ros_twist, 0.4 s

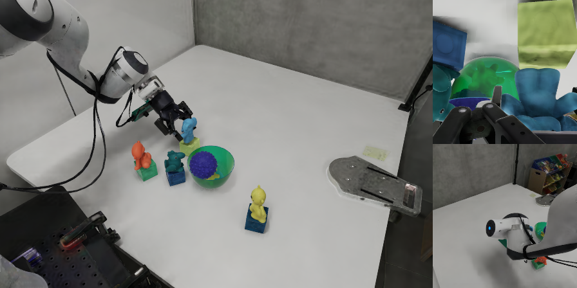R 605 199 95, 13 -75 -65, 98 18 -2, 72. Camera 146 -377 718, 53 51 -68, 69 -72 1

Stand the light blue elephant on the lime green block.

twist: {linear: {x: 0.000, y: -0.001, z: -0.004}, angular: {x: 0.01, y: -0.02, z: 0.00}}
gripper: {position: 0.032}
